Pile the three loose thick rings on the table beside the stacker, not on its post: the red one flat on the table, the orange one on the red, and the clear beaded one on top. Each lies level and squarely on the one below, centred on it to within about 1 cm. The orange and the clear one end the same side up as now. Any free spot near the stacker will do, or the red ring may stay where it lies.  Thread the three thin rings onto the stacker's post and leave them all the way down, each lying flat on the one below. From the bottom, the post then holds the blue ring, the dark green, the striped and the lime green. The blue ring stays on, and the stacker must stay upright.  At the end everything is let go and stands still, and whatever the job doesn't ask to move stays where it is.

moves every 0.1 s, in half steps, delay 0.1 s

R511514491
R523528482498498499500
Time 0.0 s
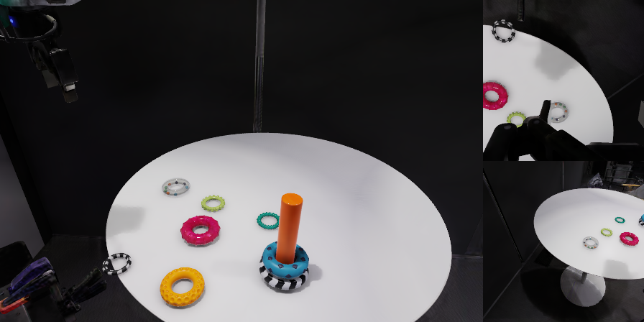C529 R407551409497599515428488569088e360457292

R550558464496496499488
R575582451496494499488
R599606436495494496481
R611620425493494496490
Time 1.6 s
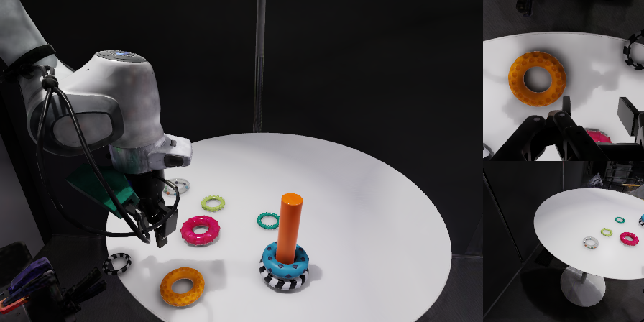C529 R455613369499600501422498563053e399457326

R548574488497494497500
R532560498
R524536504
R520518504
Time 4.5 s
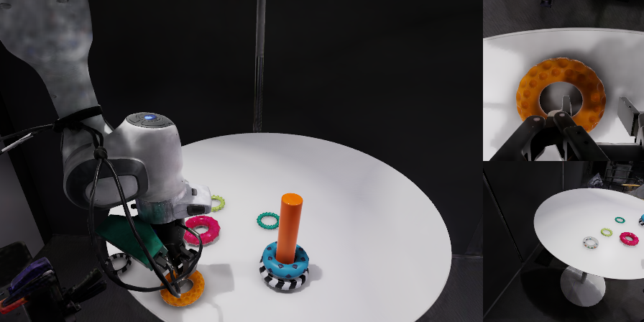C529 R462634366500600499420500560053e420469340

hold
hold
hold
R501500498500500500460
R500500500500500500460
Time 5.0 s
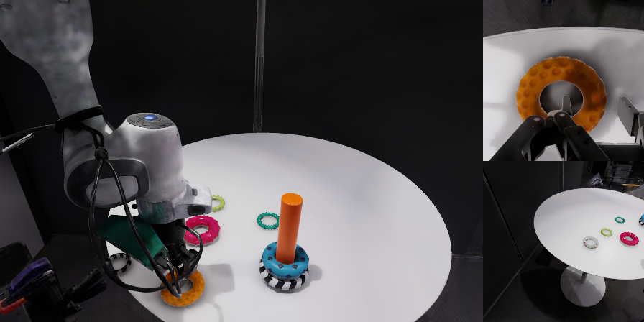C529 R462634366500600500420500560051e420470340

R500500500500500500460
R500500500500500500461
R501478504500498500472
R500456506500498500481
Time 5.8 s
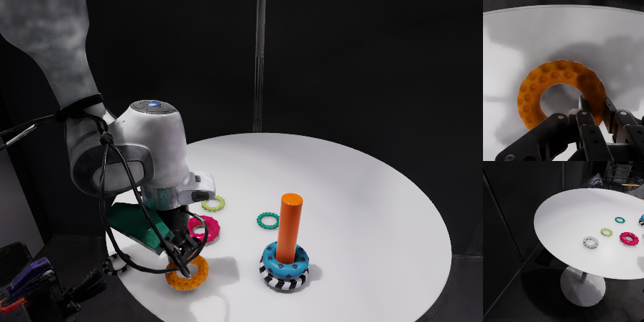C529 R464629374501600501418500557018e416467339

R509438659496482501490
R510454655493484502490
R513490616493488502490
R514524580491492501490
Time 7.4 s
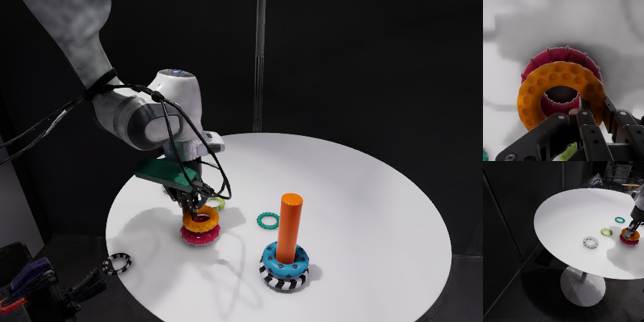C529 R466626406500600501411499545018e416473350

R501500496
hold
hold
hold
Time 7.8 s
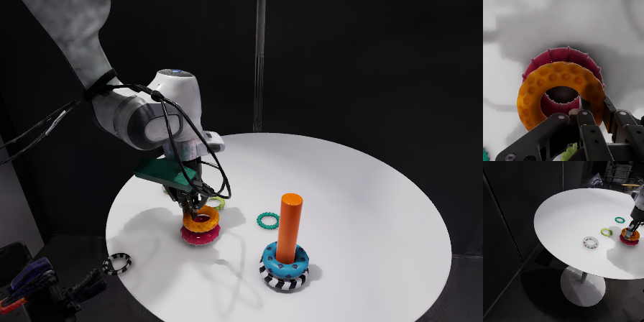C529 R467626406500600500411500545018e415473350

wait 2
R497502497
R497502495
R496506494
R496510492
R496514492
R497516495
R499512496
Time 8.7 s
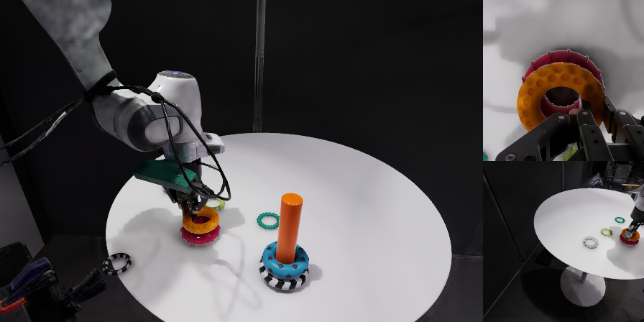C529 R466627406500600500411500545017e416473351

R501508498
R502506501
R502504501
R502504501501500498539
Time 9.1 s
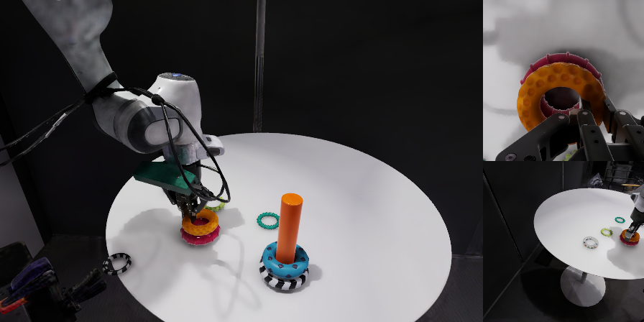C529 R466628405500600499411500545017e416474351

R502504501501500498539
R499502497500500500538
R496502494500500500529
R494480494500500500519
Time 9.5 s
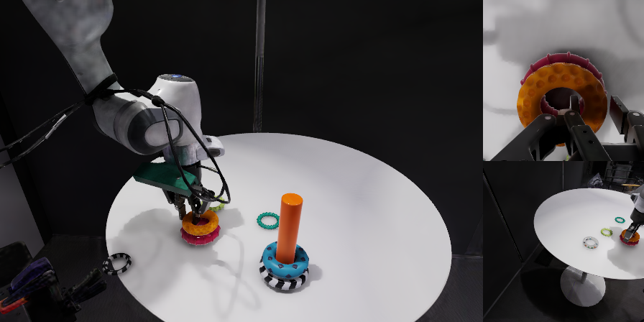C529 R466628405500600500411500545042e416474351

R494458492500500500510
R486428510
R478400529
R465416575
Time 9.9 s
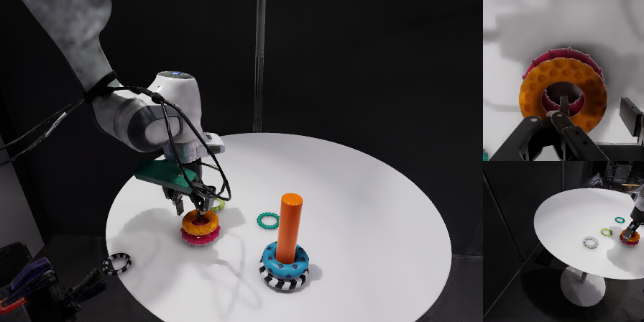C529 R467625407501600501411500545057e415473351

R458442615
R457476646
R460502662
R467528660496502505500
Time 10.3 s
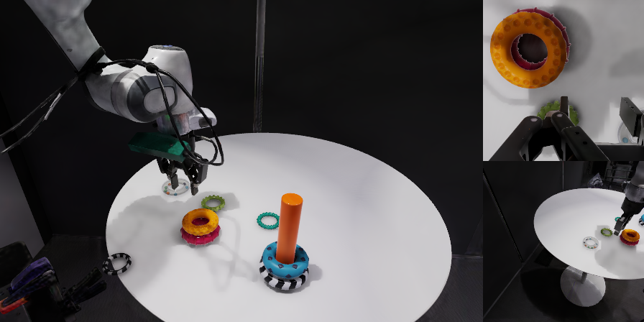C529 R461616423502600502411501545057e410472352

R476544652496502505500
R488556614494502504500
R495562580494502504500
R500558544494502504500
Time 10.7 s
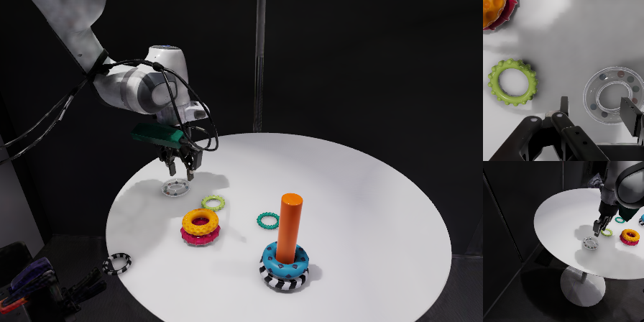C529 R456621443502600502411500545057e410480363

R503550522495502503500
R503530511
R501512509
R501498509
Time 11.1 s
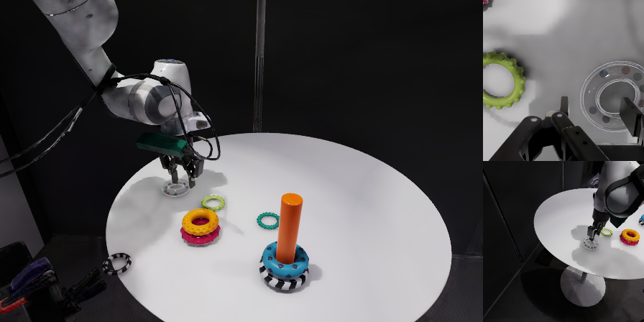C529 R457629446501600500411501545057e412487368

R501492509
R498494506
R496496501
R494500498
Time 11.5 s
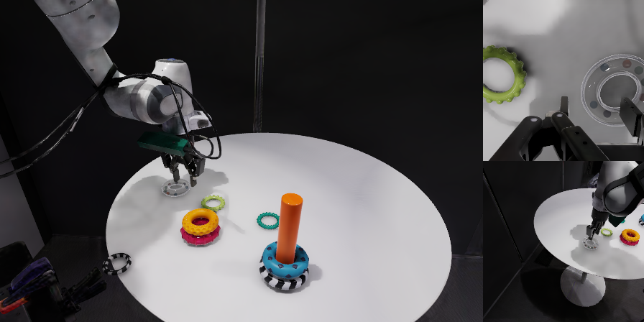C529 R457629448501600501411501545057e413488368

R494502498
R496502499
hold
hold
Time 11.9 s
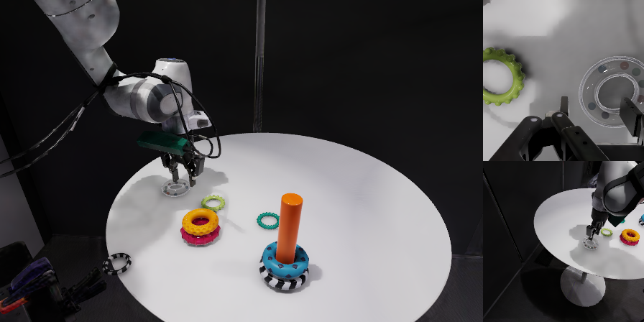C529 R457628447501600500411501545057e413488368

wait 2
R503512499
R505522497
R504530499
R504532499
R506526502
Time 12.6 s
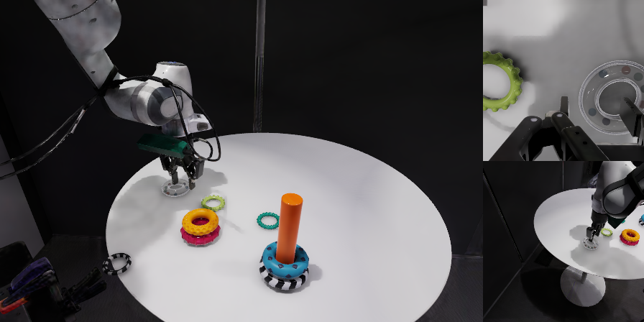C529 R456631447500600498411501545057e413489369

R507520504
R508512507
R510506508
R508502507
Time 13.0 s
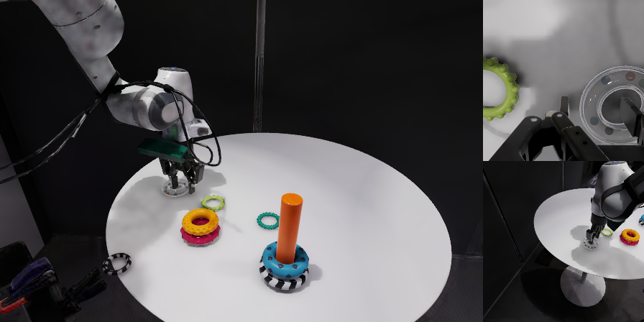C529 R456634446499600497411501545057e414491370

R508502507
R508502507
R507502504
R504502501502500501460
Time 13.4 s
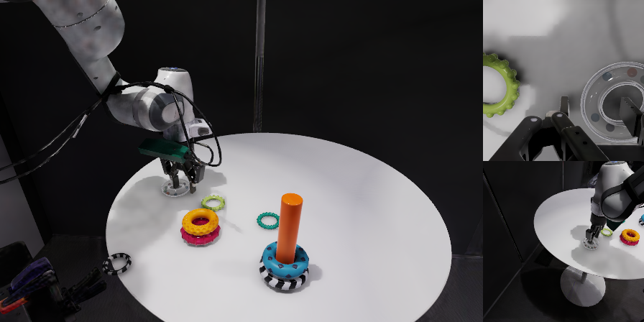C529 R457634447500600499411501546057e414491370

R500500500502500501460
R498498499502500501460
R498498499502500501460
R497478495500496500468
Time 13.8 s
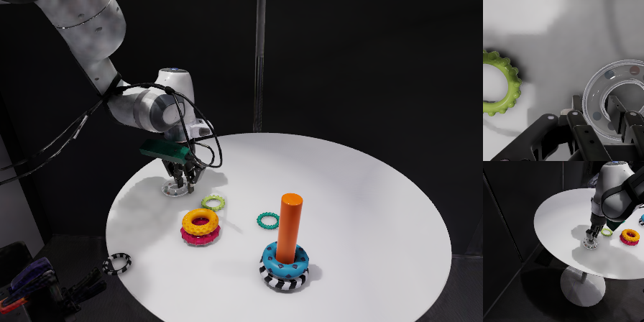C529 R457634448500600500411500546029e414491370

R499458491499492502476
R517432459499472502477
R532408426499454502477
R551400382497436501490
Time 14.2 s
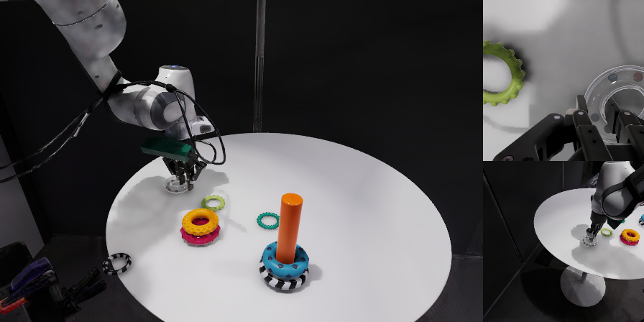C529 R459631448501600501408500540024e415489368

R558398348495426503490
R560408330493420502490
R555416324493416502490
R547436330495418503490
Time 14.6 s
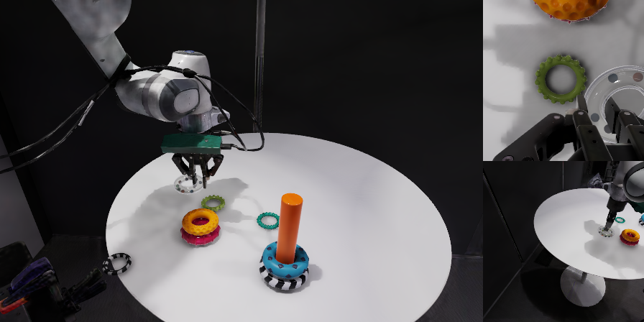C529 R472620431501600502400501506024e419480356

R539452340495422503490
R524482375495438503490
R509506408497452503490
R493524449497470501490
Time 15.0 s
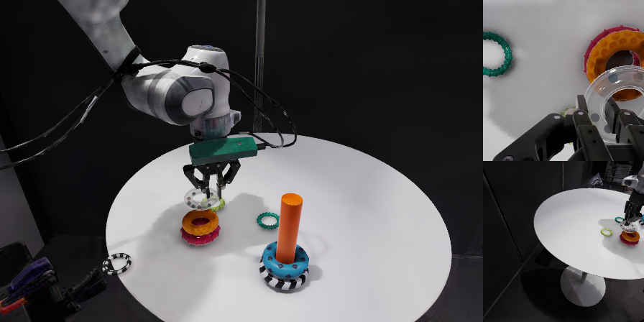C529 R482616409500600500404500471024e422473344

R487532477500482500490
R485524493500490500490
R490514497500492500490
R494506498
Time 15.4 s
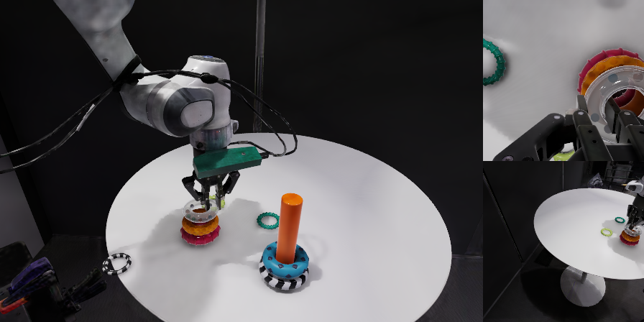C529 R481620405500600500407500463024e423474343

hold
hold
R499498497
R499498497
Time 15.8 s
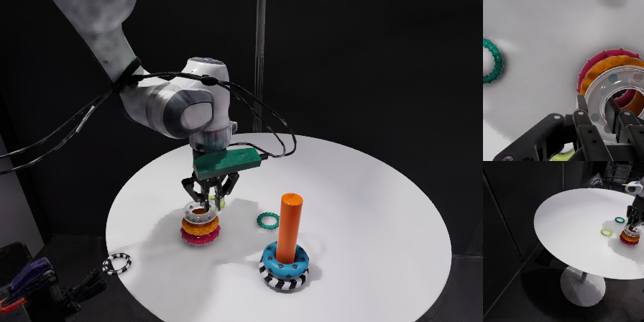C529 R481620405500600500408500462024e424474343

R499498497
R499498496
R499498496
R499498497
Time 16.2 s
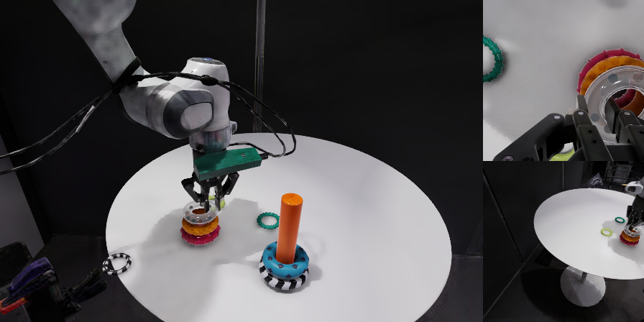C529 R481620405500600500408500461024e424474343

R499496497
R499496497
R501496498
R501496498
R498496499
R498496499
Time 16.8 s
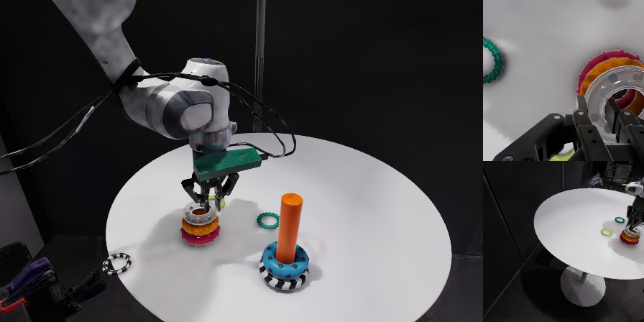C529 R481620405500600500408500461024e424474343

R498496499
hold
hold
hold
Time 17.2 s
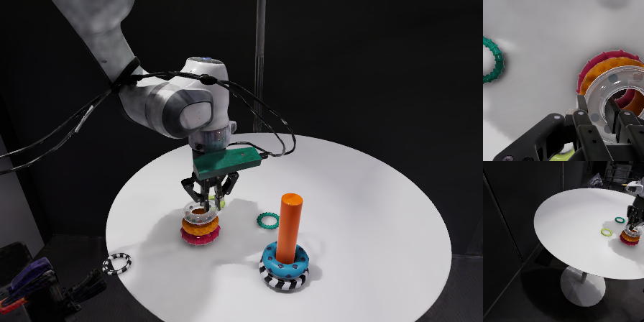C529 R481620405500600500408500460024e423474343

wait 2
R499506502
R499510504
R499514504
R499518504
R501518504
R503516505
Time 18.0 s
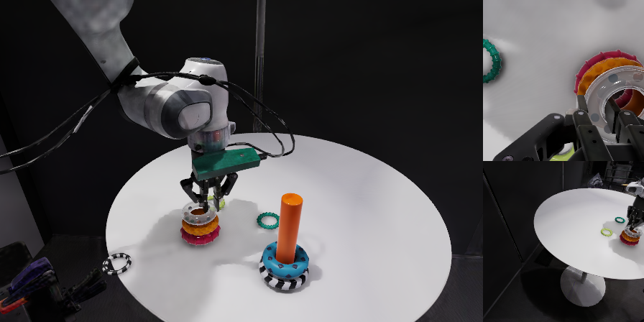C529 R480620404500600499408500460024e423473343

R504516506
R504514506
R504514506502502501533
R504512506500502500533
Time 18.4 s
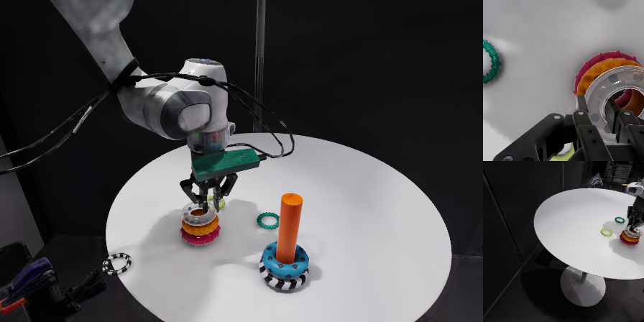C529 R480621404500600500408500460024e423474343

R501510503500502500533
R500506500500502500523
R498484499498500499514
R498460499496498499500
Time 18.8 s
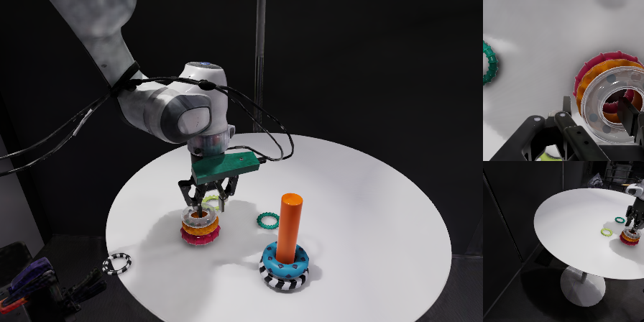C529 R480622404500600500408500461055e423474344

R515434499485492493507
R532410498474486489508
R579436503456478479521
R618472511444474471515
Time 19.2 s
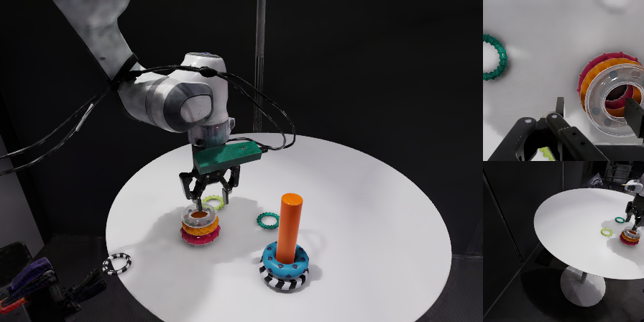C529 R482617405503600494410500456066e422474345

R648514517438472463519
R666550525435470460509
R668572527438472459507
R663580530442472458500
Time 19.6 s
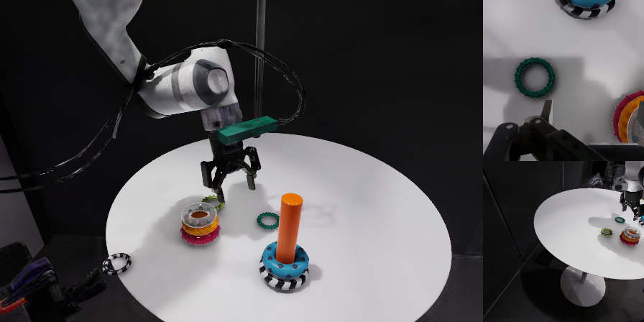C529 R499615407522593470419501441086e422481355

R627576525455480464500
R593568518466486470500
R562552510478494478500
R543538504486500485500
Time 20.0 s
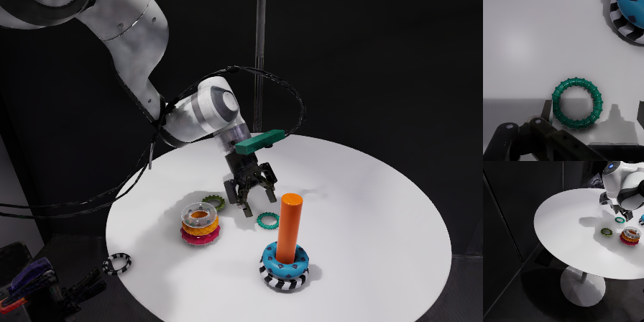C529 R514628410539581457427499432086e426500368

R534514499491502489500
R529498495495504490500
R525488494494504492500
R521484494494504492500
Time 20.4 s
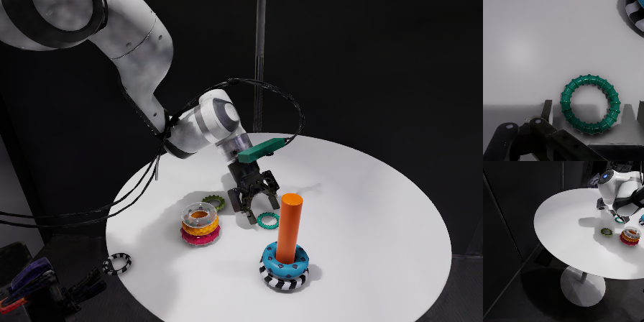C529 R516633411542579455428499431086e427507371

R517486493494504492500
R516488490494504494500
R513494494496504494500
R508498496
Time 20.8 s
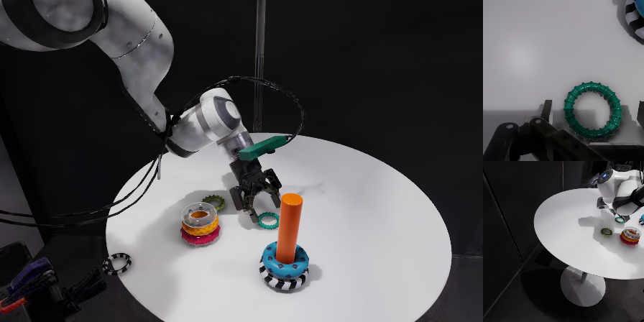C529 R518631411543577453427499431086e427507371

R504502499
hold
hold
hold
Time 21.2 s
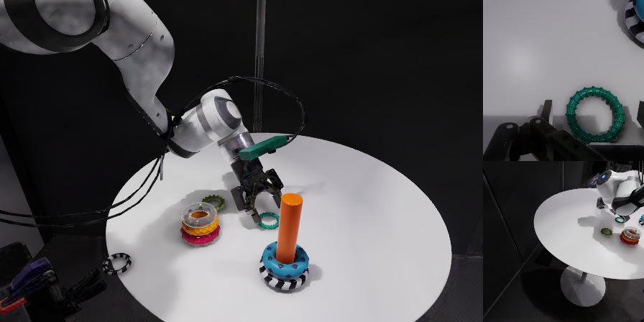C529 R519631410544576452427500432086e427508371

hold
hold
hold
hold
hold
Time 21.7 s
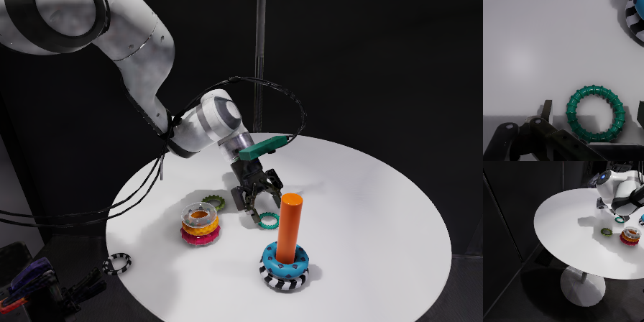C529 R519631410544576452427500432086e427508371

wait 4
R499508496
R501518492
R501526492
R500532494
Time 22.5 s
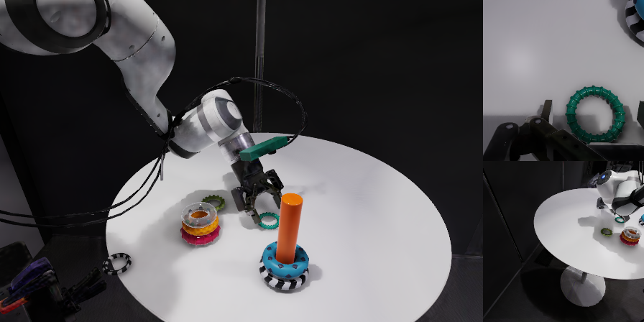C529 R519632410544576452426500432086e427508371

R499528497
R502522501
R503514505
R506510506
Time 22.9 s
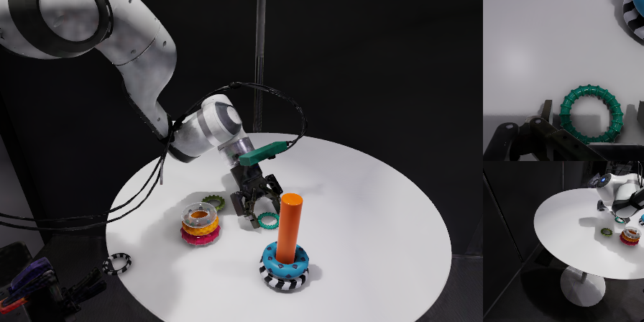C529 R518634408543576451426498432086e428509371

R506510506504498499493
R506510506504498499493
R504510506504498499460
R503508503503498499460
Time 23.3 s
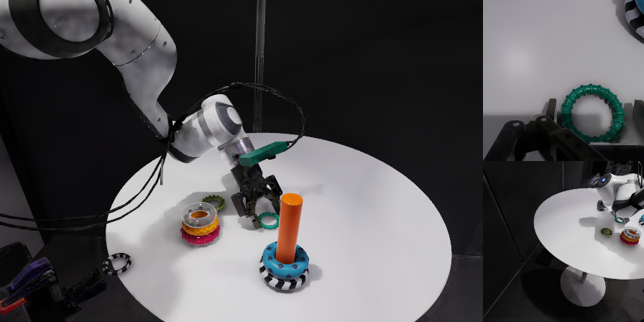C529 R518635409543576452426499432078e428510371

R501504503502500501460
R498498499500500500460
R496478499500500500460
R496458499500500500460
